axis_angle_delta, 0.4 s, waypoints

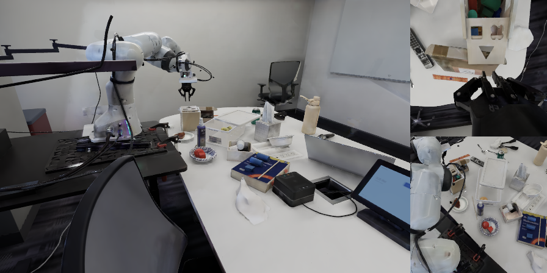R 514 608 176, 2 -3 -100, -96 27 -3, 25. Camera -42 -1002 580, 37 84 -39, 92 -40 0

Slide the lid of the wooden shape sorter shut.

position: 0.4 -0.1 -1.1; rotation: 0.74 0.57 0.36 2.7; gripper: 2.5
